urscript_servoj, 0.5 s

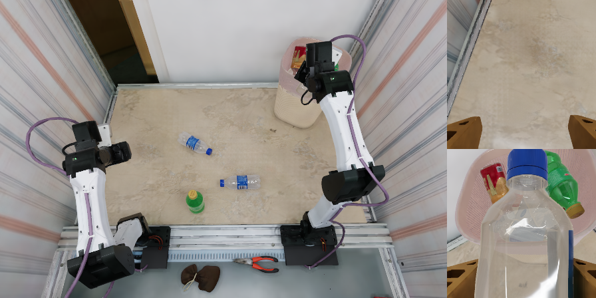R joints 9 97 114 -57 23 31, 446 -299 373, 75 -28 -60, -46 -87 -18, 54. L joints 18 56 62 -63 1 -1, 231 377 238, 54 17 -83, 30 -95 0, 63. Camera -166 0 962, 49 0 -87, -1 -100 -1
servoj([0.1597, 1.6917, 1.9810, -1.0004, 0.3972, 0.5402]) # right
rq_move(106) # right
servoj([0.3171, 0.9714, 1.0862, -1.0921, 0.0119, -0.0110]) # left
rq_move(82) # left

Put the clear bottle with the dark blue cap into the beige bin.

servoj([0.0522, 1.9983, 2.3872, -0.9726, 0.3032, 0.3809]) # right
rq_move(120) # right
rq_move(79) # left
